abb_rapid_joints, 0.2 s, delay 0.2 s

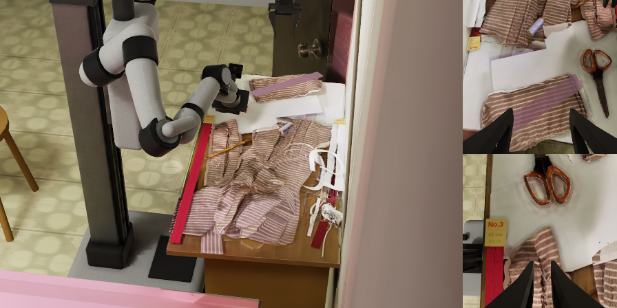R joints -40 49 -62 -143 27 60 -30, 317 46 85, -6 55 -83, 100 1 -7, 15. L joints -72 82 -71 -92 42 -8 -73, 446 299 206, 6 -64 -77, -100 -10 0, 51. Torso joints 529. Base. Camera 591 -1774 1453, -11 76 -64, 99 15 0
T_ROB_R: MoveAbsJ [-39.7,49.0,-61.8,-143.1,27.1,60.1,-29.7], vmax, fine, tool0;
T_ROB_R: g_MoveTo 14.5;
T_ROB_L: MoveAbsJ [-71.8,82.4,-71.0,-92.1,41.8,-7.9,-73.2], vmax, fine, tool0;
T_ROB_L: g_MoveTo 50.9;
Set_torso [529.4];
Set_base [0.0,0.0,0.0];

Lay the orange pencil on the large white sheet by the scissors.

T_ROB_R: MoveAbsJ [-41.8,62.6,-73.2,-149.0,54.6,50.7,17.0], vmax, fine, tool0;
T_ROB_R: g_MoveTo 14.3;
T_ROB_L: g_MoveTo 51.9;
Set_base [-0.1,-0.2,0.0];
